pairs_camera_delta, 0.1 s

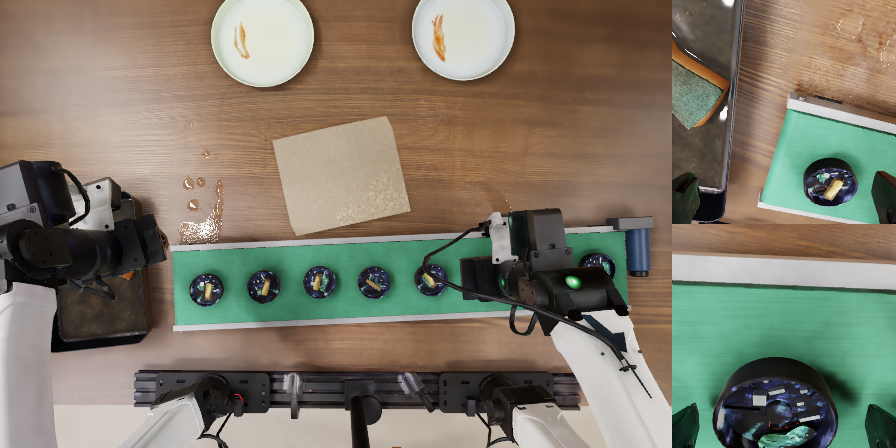R 263 83 702, 1 2 100, 100 -9 0, 82. L -300 39 611, 1 2 100, 95 -31 0, 82. Camera 749, 0 -1 -100

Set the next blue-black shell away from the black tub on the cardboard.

R: position x=-2 y=+1 z=+2 rotation rx=-0.2 ry=-0.1 rz=-1.3 grip=+1 | L: position x=+0 y=+0 z=+0 rotation rx=-0.1 ry=+0.0 rz=+0.1 grip=+1
